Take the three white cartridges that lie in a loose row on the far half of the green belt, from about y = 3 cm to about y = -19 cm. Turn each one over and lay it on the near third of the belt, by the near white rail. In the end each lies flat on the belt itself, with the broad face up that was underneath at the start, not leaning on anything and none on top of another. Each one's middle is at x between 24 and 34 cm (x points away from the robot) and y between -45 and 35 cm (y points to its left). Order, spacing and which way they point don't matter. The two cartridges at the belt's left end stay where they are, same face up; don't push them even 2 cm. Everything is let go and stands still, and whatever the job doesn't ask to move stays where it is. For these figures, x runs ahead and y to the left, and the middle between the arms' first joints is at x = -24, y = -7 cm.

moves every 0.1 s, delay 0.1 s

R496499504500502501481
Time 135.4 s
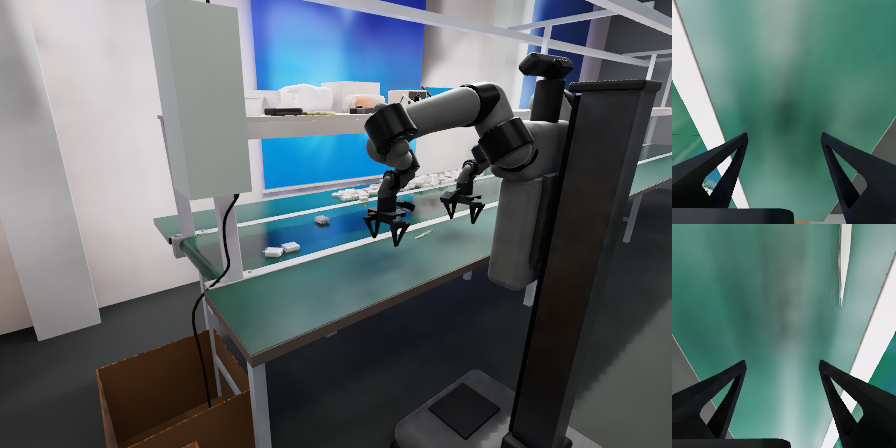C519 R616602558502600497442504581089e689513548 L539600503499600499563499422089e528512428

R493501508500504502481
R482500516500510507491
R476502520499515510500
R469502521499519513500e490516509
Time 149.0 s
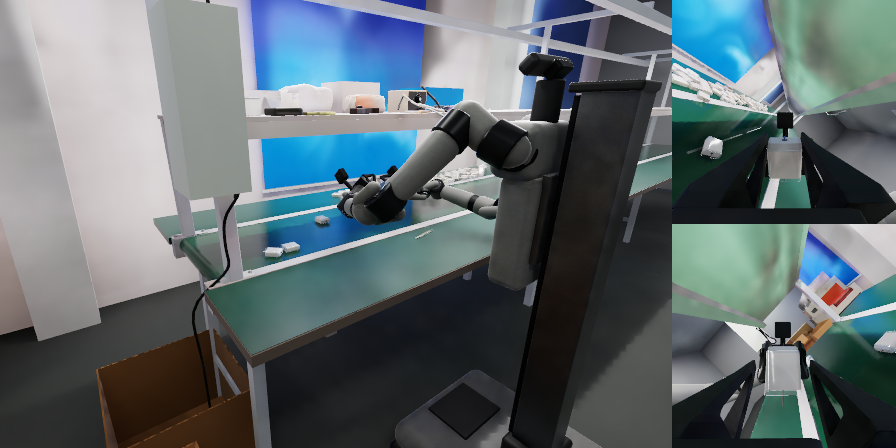C519 R537569574411468467455572552066e646581534 L533566577544470585546427450039e531555451

L498498500
L498498500
R506503503 L496502496499500501490
R512505505 L494506492498500502490
R518512511505501495500 L490513487491502509490
R522516518511502491500 L489519483485504515490
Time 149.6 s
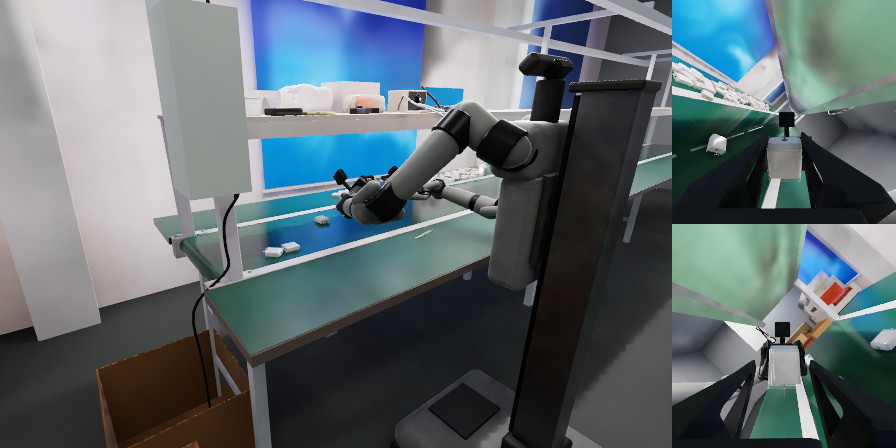C519 R539570575411470467456573553066e648580535 L532568575545473585548426452039e530553450

R520521523518504484500 L484522483480504522490
R516521526523505480500 L482524484478504525490
R511518528525505478500 L482527484477505525490
R508520528525505477500 L481528485477504525490
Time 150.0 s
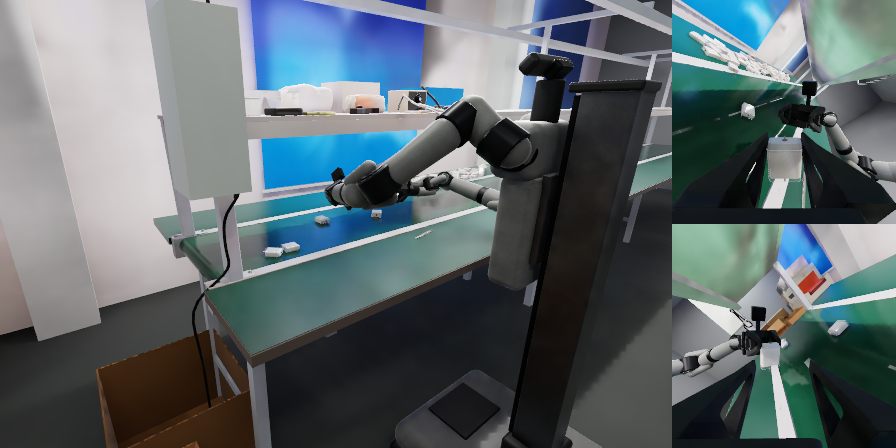C519 R546579585405499469476565572066e655576540 L527577568553512584565431468039e526542448

R505521525524504477500 L480528486477504525490
R505521527524504478500 L482526487477505525490
R505520530525505478500 L482525489478505525490
R505520531524505478500 L486524492478505525490
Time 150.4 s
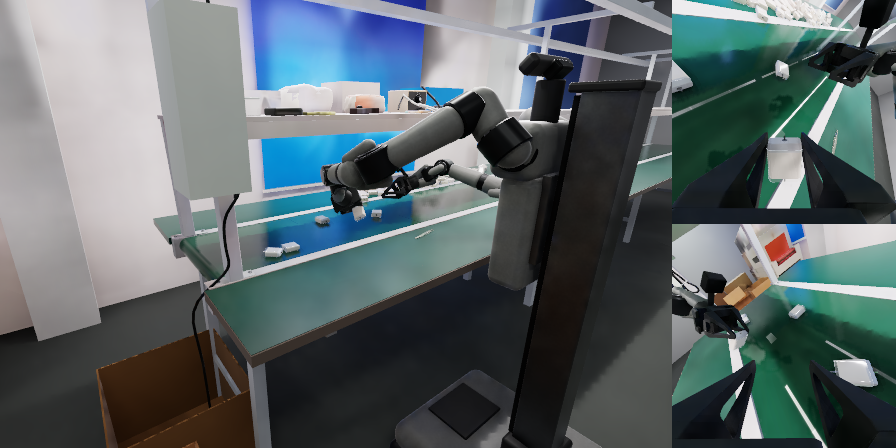C519 R548587597411542484500536593066e657566548 L519592560545561565587453485039e525531453

R506523532522505479500 L486526493477505525490
R506523533522505480500 L487526493477506525490
R506519529518504484500 L489523495480506523490
R505514524513503488500 L491520497481505521490
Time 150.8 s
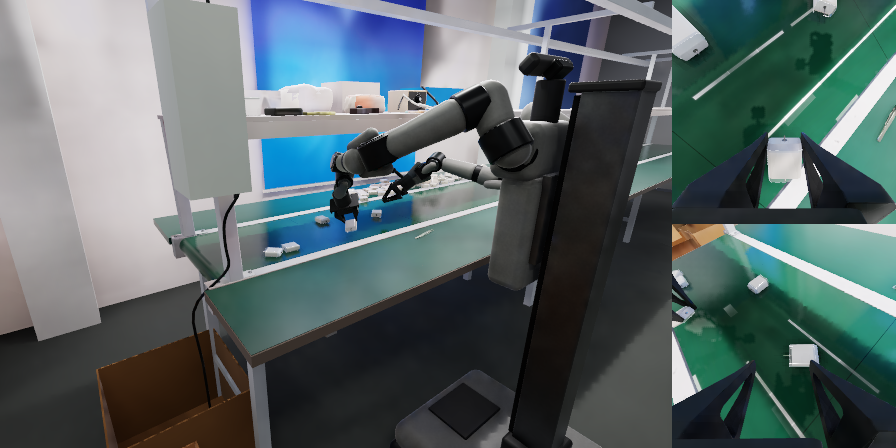C519 R550596608424565503512509599066e654559552 L514603556525588540597477489039e527527463

R504510518507501493500 L493517498484504518490
R503508513503500498500 L496513501488504514490
R501504506 L497509501493502509490
R500502501 L497507500496501505490
